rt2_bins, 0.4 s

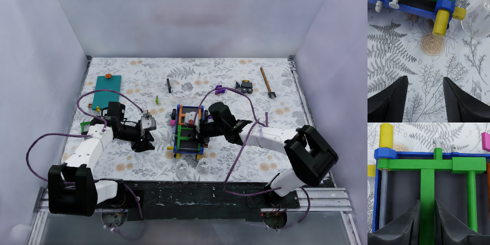R 227 19 92, 9 86 -50, 99 -6 8, 14. L 197 168 107, 9 -82 -57, -98 -16 9, 35. Camera -194 36 937, 50 1 -86, 0 -100 -1

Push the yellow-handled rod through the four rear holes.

0 128 128 128 128 133 127 255 130 168 123 161 149 175 154
